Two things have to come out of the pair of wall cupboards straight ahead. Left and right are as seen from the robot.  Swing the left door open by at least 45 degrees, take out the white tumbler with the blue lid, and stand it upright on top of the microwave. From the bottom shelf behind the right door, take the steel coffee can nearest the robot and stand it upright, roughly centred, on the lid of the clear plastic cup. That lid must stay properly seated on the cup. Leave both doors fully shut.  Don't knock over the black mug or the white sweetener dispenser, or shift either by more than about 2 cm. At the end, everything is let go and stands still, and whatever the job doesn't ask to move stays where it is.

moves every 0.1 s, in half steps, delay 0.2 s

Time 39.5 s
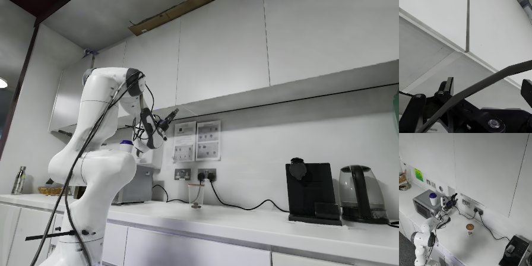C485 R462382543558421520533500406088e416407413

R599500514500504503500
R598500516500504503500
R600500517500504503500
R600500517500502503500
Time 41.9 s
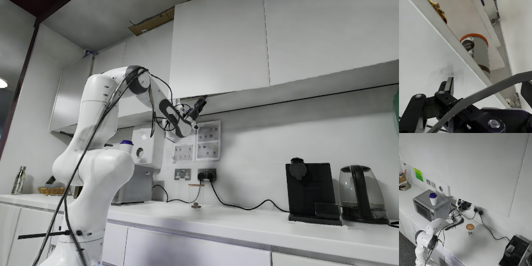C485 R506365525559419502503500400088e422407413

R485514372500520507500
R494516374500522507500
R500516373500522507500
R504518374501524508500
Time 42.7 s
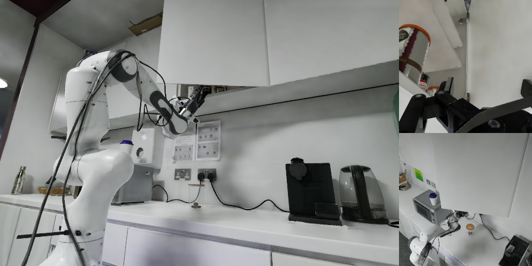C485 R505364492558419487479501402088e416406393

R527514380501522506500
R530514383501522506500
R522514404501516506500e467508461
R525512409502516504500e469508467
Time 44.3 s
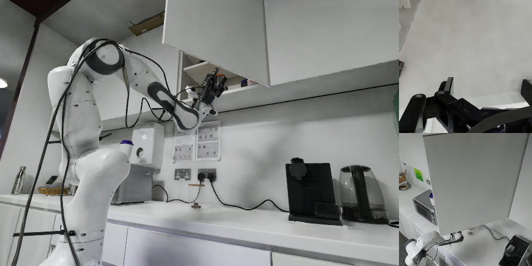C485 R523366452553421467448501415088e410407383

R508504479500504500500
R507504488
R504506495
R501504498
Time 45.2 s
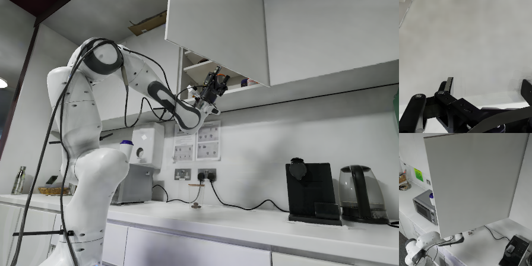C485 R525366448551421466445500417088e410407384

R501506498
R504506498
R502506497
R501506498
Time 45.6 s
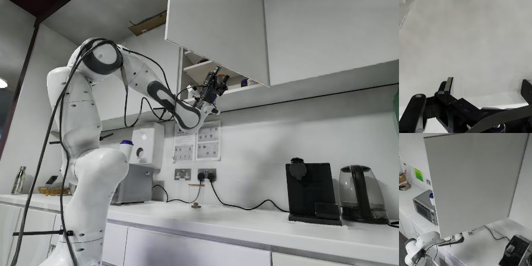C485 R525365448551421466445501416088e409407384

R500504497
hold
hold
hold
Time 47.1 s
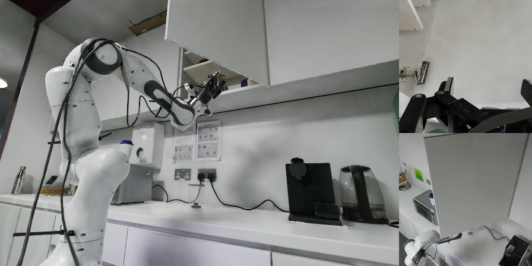C485 R524364463566429476461495408088e409408383

R491466596497476528500
R482464594497474530500
R475462591496472532500
R465460584496468532500
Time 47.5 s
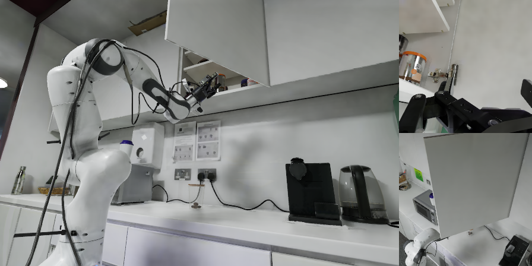C485 R522360477578439487477491403088e410408382

R458460576495466534500
R450460567497466535500
R445460561497466535500
R443462560494466535500
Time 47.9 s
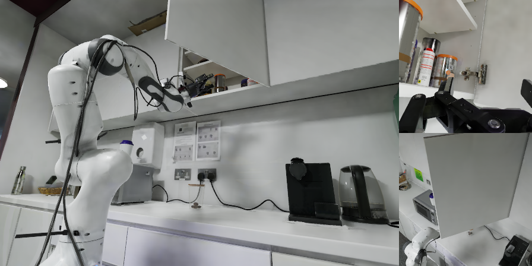C485 R515355490589454504498489401088e410408380

R445464561494464535500
R455464564494464535500
R465466564494464535500e528494519
R494468568493464532500
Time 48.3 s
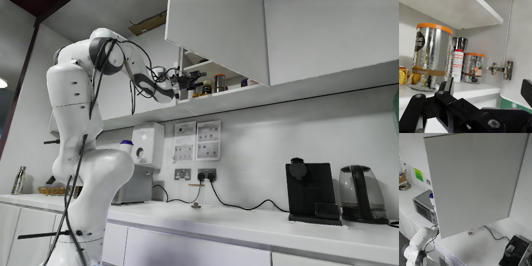C485 R503350498593471523521491403088e412409377

R517470568493468530500
R534476565492476524500
R543482562491482518500
R541488558490488513500
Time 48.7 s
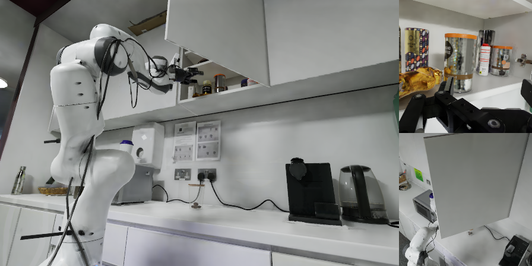C485 R498345505590487542542497409088e415408377

R538492553491490508500
R535494546492492507500
R532496541491494506500
R531498538491496506500
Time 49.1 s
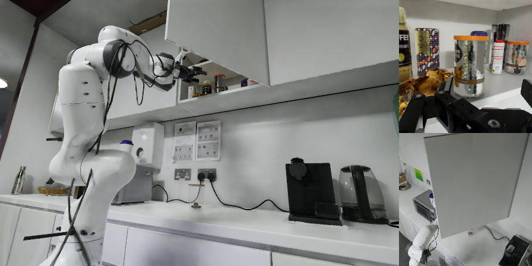C485 R502342510587494550550501413088e418407382

R530498537491496506500
R530500537492496504500
R525502533492498501500
R523504530492500501500
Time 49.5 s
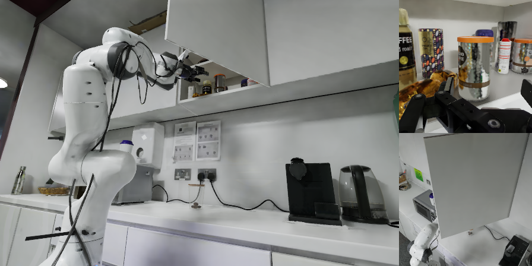C485 R504341512584498553553503416088e420407384

R518508526490500500500
R517508525491502498500
R516510522491502498500
R516510522491502498500
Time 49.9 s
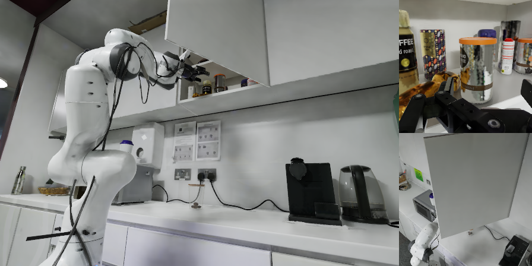C485 R505340513584499555555504416088e421407386

R514508518491502498500
R510504513496502499500
R506502505
hold
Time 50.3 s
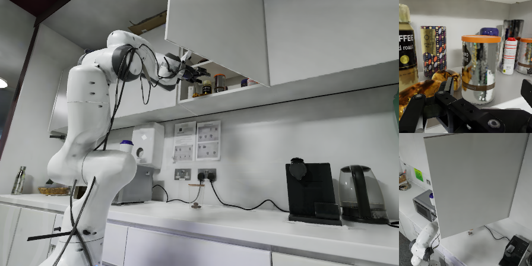C485 R506341516584500555555501416088e422407388

R501500496
R499500494
R499502494
R498504496
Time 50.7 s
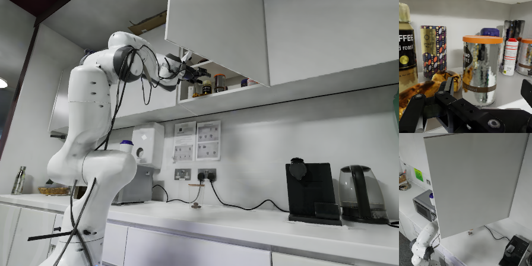C485 R507341517584500554554500416088e422406389

R498504496
R498504496
R498502496
R497502498
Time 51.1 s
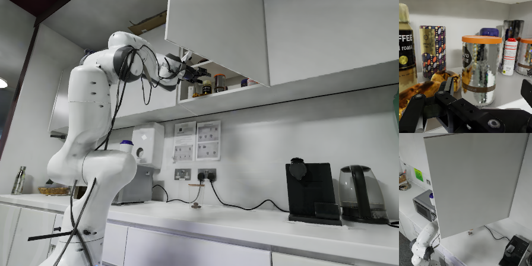C485 R507341516584500554554500416088e422406389

R497502498
R497502498
R498504499
R498504499
R498504499
R498504499
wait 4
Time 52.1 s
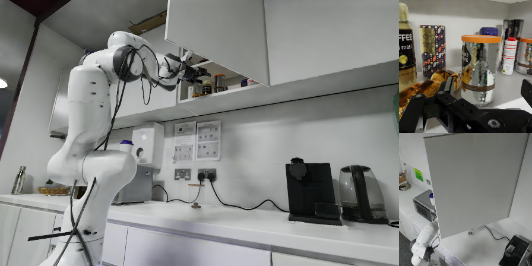C485 R507341516584500554554501416088e422406389

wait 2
R527500517
R552500534
R576498549
R569490551
R567482557
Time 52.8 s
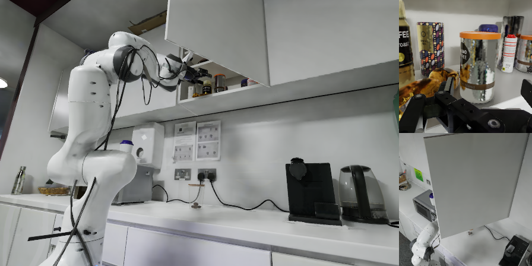C485 R510343517584502554554501416088e423406390

R560476557500498493500
R557472555500498493500
R539470544500498493500
R533470539502500491500
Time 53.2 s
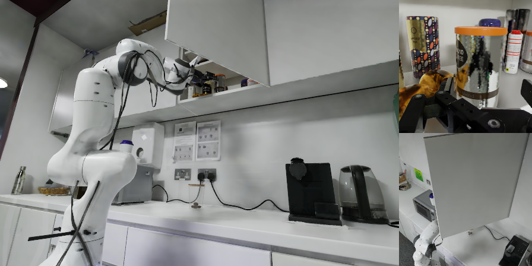C485 R520345522584503554554502416088e425406398

R527470537502498491500
R527474535502498491500
R525474531500500493500
R523476527500500493500
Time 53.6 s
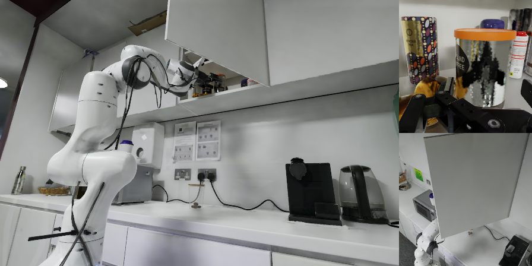C485 R525344526584503554554502416088e427407405

R520476527502500491500
R518476526502498491500
R519476524500498490500
R517478520500500490500
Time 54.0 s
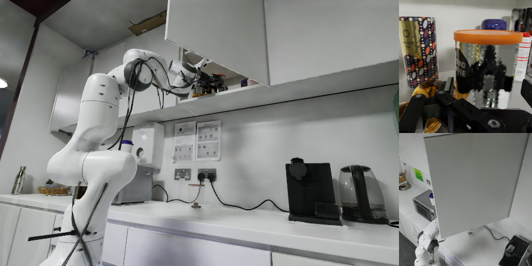C485 R528344528584504554554502416088e428407409

R514478518502500491500
R509478514502500491500
R508478513502500491500
R506478512502500491500
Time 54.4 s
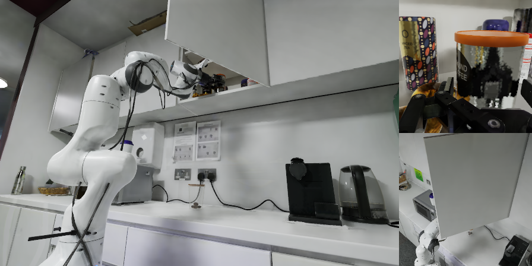C485 R530344530584504554554502416088e428408412

R507478510502500491500
R506484509500500493500
R504490508
R502494504
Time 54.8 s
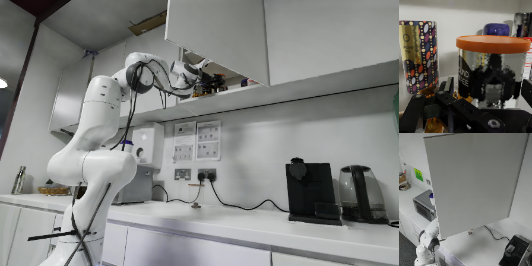C485 R530342531584502554554501416088e428408413

hold
hold
hold
hold
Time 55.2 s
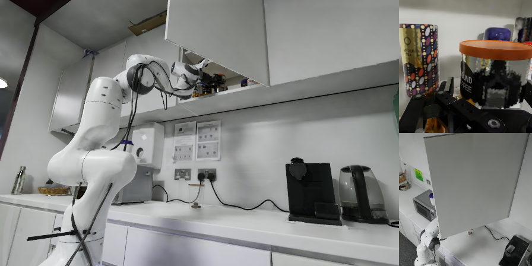C485 R531341532584500554554500416088e429408415

hold
hold
hold
hold
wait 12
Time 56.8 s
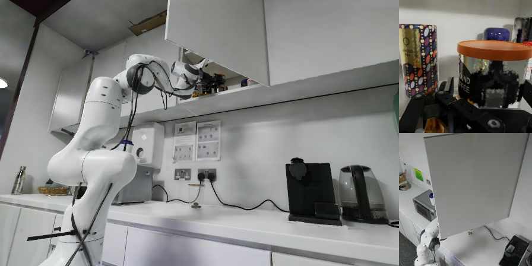C485 R531341531584500554554500416088e429408415

R496500502
R496500502500500500460
R496500502500500500460
R496500502500500500460
R497500500500500500460
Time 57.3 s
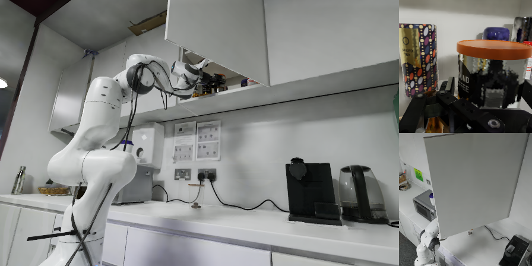C485 R531341531584500554554500416081e429408415

R497500500500500500460
R499500502500500500460
R500500500500500500460
hold
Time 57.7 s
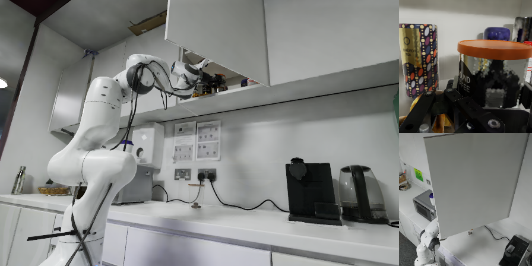C485 R531341531584500554554500416073e429408415

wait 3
R489488492
R476476485
R454476468
R436478452
R423486440
R420494433
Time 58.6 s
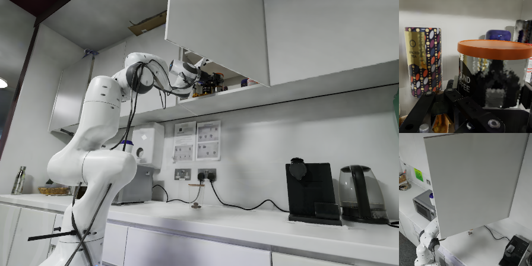C485 R527339530584500555555499416073e428408412

R421500432
R421508432
R423512433
R426516435
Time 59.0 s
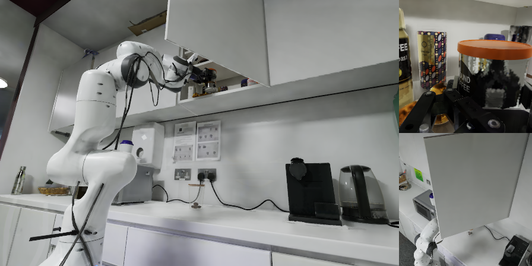C485 R514337523584500555555498416073e425406400

R439534445
R451552451503506502490
R472576467503508502490
R490590477504508501490
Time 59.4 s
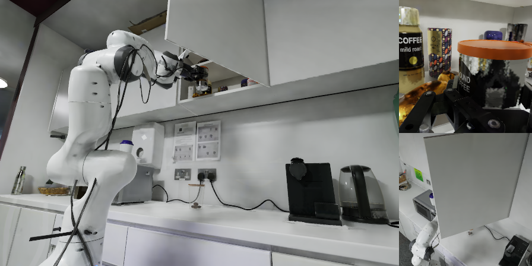C485 R501339516583501556556498417073e422407387

R502596484504510501490
R508596486507510500490
R510592487507510500490
R508588486507508500490
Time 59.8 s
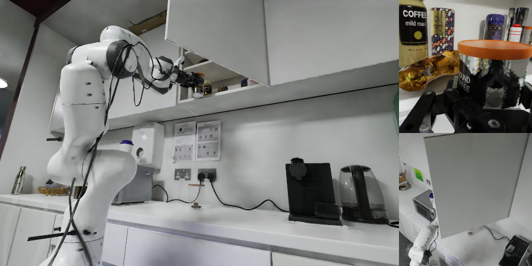C485 R497351514583502555555497417073e420408379

R510586487507508500490
R510584487508508499490
R510582490508508499490
R510582493508508499490
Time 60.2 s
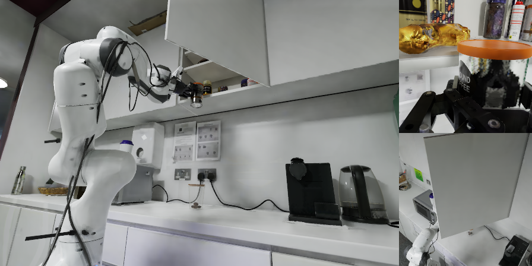C485 R495368515585503553553498415073e418409375

R512580494508508499490e469502495
R514578495508508499490e470502497
R515576496508508499490
R517576500508506499490
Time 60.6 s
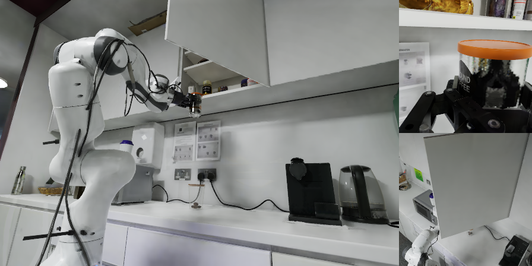C485 R494384517586503551551498414073e415410372

R518574503510506497490
R519572504510508497490
R520572510508508499490
R523570512508510499490
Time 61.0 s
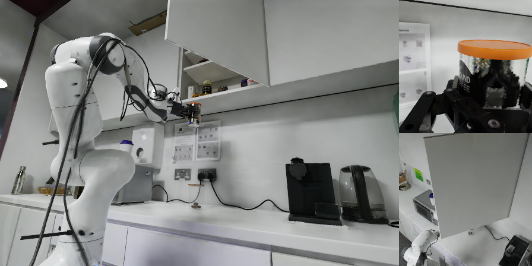C485 R493399518586503550550497414073e413410373

R526568519508510499490
R529568524510510497490
R530566527510510497490
R532566531510510497490
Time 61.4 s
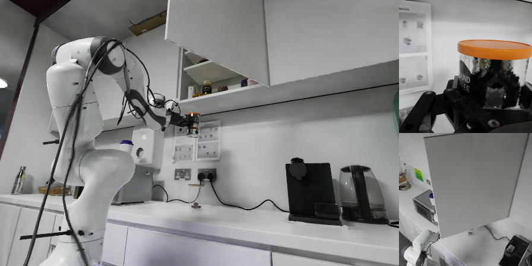C485 R492413521587503549549497413073e412409375

R532564534510510497490
R534562535510508497490
R534562538510508497490
R535564541510508497490
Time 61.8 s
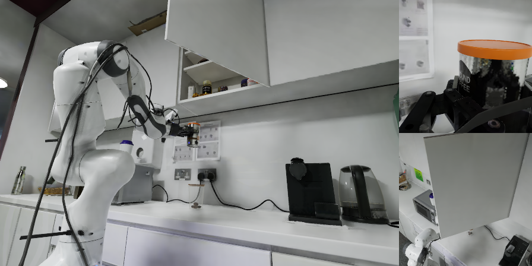C485 R492427525588503547547497412073e413408381

R536564542510508497490
R534564545510508497490
R534566545510508497490
R533564547510508497490
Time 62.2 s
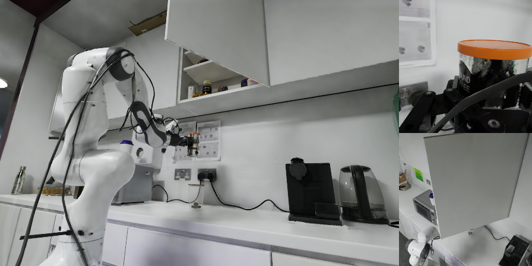C485 R493440530589503546546497411073e415406390

R534566545510508497490
R532566544510506497490
R532562544510506497490
R530538537510504497490
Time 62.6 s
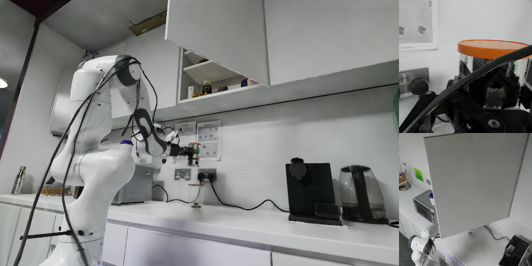C485 R494454535590504543543497410073e416406400

R529528531511504496490
R527520527511504496490
R527518525511502496490
R525514523510502497490
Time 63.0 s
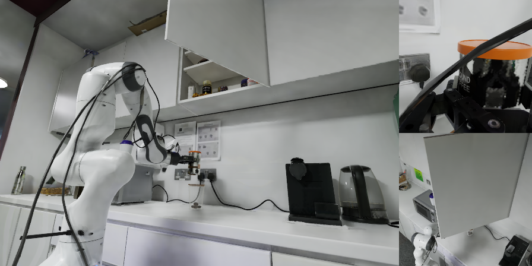C485 R495465538591504542542497410073e418406408

R524510521510502497490
R524504518510502497490
R524500518511502496490
R524498515511502496490
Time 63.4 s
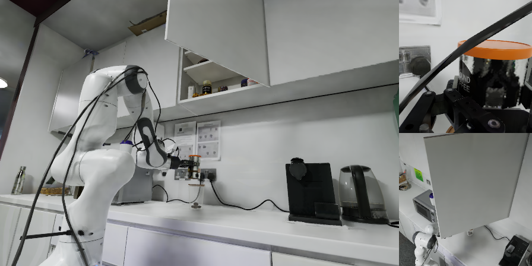C485 R495470539591504542542496410073e419407411

R524500515510502497490
R524500515510502497490
R522494514510502497490
R522488514510502497490
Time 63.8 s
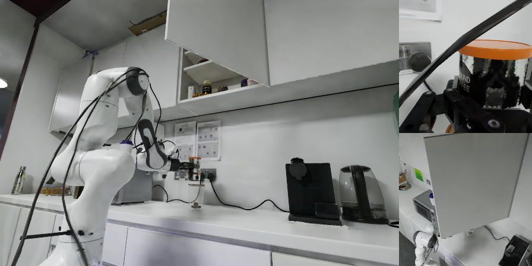C485 R495473540591504542542497410073e419407413

R523484512510502497490
R523482512511502496490
R523482512511502496490
R523482512510502497490
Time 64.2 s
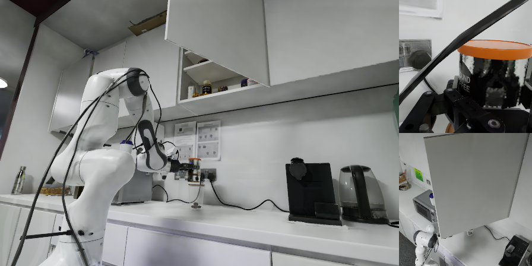C485 R495474540591504542542496410073e419407414

R520486513508502499490
R518490509
R516496505
R512500501
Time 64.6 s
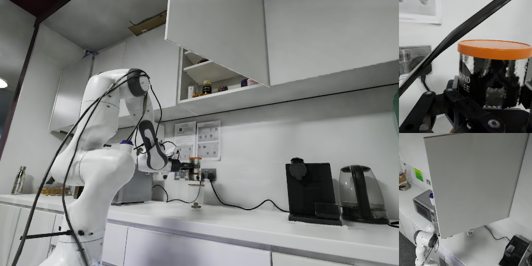C485 R496472541591501542542499409073e420408415

R506500499
R498500499
hold
hold
